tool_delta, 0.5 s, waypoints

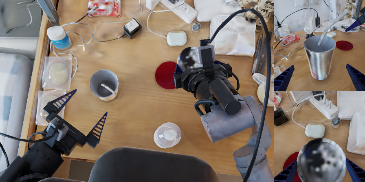R 158 1049 254, -20 72 67, 97 6 22, 89. L -126 1021 135, 59 17 79, 80 0 -60, 102. Camera 1119, 0 99 16, 100 0 0

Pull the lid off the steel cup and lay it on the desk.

R445572482477500514459 L501501499501499501501
